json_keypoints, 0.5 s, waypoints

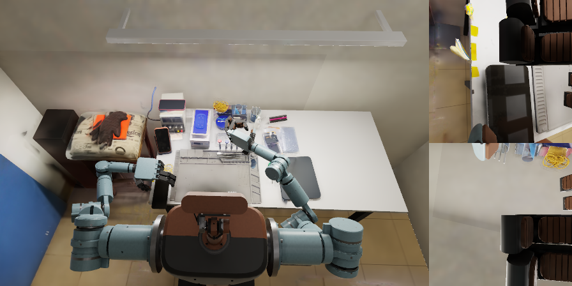R 593 -129 240, 85 -52 1, -50 -82 -27, 100, tips -76 -56 119, -102 -167 115, -80 -183 111, -14 -81 61, 5 -92 52. L 360 297 50, -3 1 -100, 35 -94 -2, 106, tips -77 59 117, -99 175 111, -76 191 106, -12 82 61, 8 92 53. Camera -177 -11 1271, 54 2 -84, 3 -100 -1
{"right": {"points": [490.7, -67.1, 237.9, 623.0, -80.0, 256.0, 563.6, -178.8, 223.1], "thumb": [-76.4, -56.1, 119.2], "index": [-102.4, -167.0, 115.5], "middle": [-80.4, -183.4, 110.7], "ring": [-14.1, -81.4, 61.2], "little": [5.4, -91.7, 52.4]}, "left": {"points": [363.6, 296.3, 169.8, 382.1, 238.3, 48.9, 338.8, 356.0, 50.8], "thumb": [-76.8, 58.6, 116.7], "index": [-98.8, 174.6, 111.0], "middle": [-76.5, 191.0, 105.9], "ring": [-12.0, 82.1, 61.0], "little": [8.3, 91.6, 52.8]}}

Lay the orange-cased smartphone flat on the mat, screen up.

{"right": {"points": [490.6, -67.1, 238.1, 623.6, -78.8, 256.7, 562.8, -179.8, 223.0], "thumb": [-76.2, -56.1, 119.2], "index": [-102.4, -166.9, 115.5], "middle": [-80.0, -182.7, 111.0], "ring": [-14.1, -81.5, 61.6], "little": [5.4, -91.8, 52.8]}, "left": {"points": [378.5, 295.0, 173.2, 453.9, 235.2, 76.6, 414.7, 357.3, 57.4], "thumb": [-76.6, 59.3, 116.4], "index": [-98.6, 174.2, 111.2], "middle": [-76.3, 190.7, 106.1], "little": [8.3, 91.7, 52.9]}}
